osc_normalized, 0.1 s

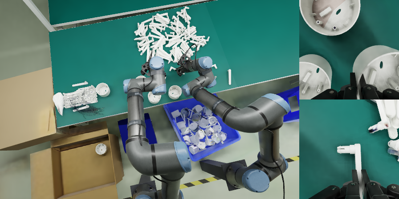R 794 -107 31, 34 36 -87, 73 -68 0, 7. L 705 76 113, 5 -4 -100, 77 -64 7, 5. Camera 287 215 1231, 26 -6 -96, -21 -98 0

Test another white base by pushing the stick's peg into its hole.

[0.000, 0.000, 0.000, 0.000, 0.000, 0.000, 1.00, 0.032, -0.084, -0.085, 0.000, 0.000, -0.032, 1.00]
